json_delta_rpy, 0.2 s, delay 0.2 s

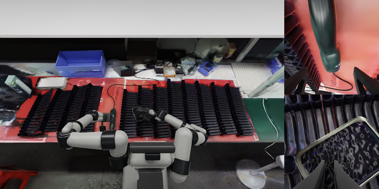R 368 58 87, 11 65 -75, 99 -16 0, 13. L 339 320 100, 31 -20 -93, 7 98 -19, 67. Camera -124 41 1289, 50 1 -86, 2 -100 1

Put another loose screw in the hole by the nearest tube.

{"right": {"position": {"x": -0.6, "y": 0.2, "z": 0.1}, "grip": 0.17}, "left": {"grip": 0.76}}
